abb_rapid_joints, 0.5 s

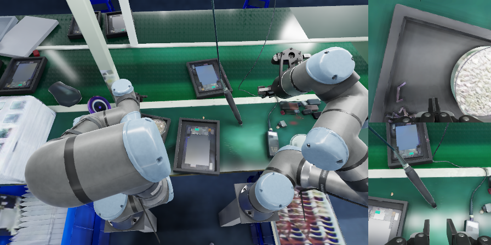R joints -45 -37 -123 -90 71 42, 306 -286 369, 47 0 -88, 0 -100 0, 24. L joints -75 -84 -139 -46 90 16, 366 243 63, 0 0 -100, -1 -100 0, 2. Camera -142 43 936, 52 -3 -85, -6 -100 0
T_ROB_R: MoveAbsJ [-44.9,-37.2,-122.8,-89.9,71.0,41.8], vmax, fine, tool0;
T_ROB_R: g_MoveTo 24.3;
T_ROB_L: MoveAbsJ [-74.8,-84.4,-139.1,-46.4,90.2,15.7], vmax, fine, tool0;
T_ROB_L: g_MoveTo 1.9;

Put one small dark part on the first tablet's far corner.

T_ROB_R: g_MoveTo 23.7;
T_ROB_L: MoveAbsJ [-77.2,-81.4,-136.4,-52.1,90.2,13.2], vmax, fine, tool0;
T_ROB_L: g_MoveTo 0.3;
